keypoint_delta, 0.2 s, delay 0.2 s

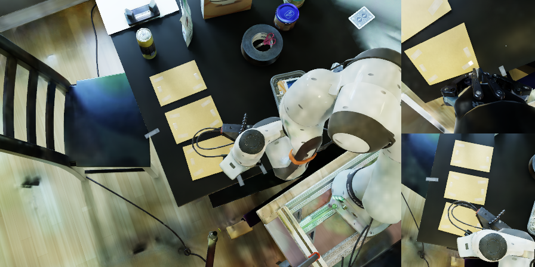R 121 1358 231, -2 100 -2, 100 1 -4, 13. Camera 1383, -1 97 25, 100 1 0

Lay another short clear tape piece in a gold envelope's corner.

R470478571519500516489499489
